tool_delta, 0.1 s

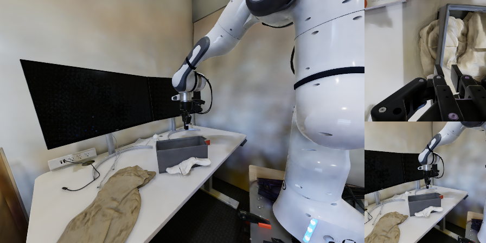R 17 209 737, -2 100 -2, 27 -1 -96, 17. Camera 407, -1 22 97, 100 4 0

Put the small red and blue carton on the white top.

R526450507496503495499
